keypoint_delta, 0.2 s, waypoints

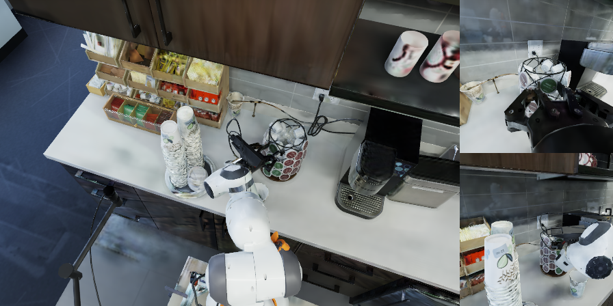R 174 1091 686, 72 24 65, 67 0 -75, 47. Camera 1337, 0 85 52, 100 0 0

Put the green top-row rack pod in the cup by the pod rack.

R490497490505500495496500505
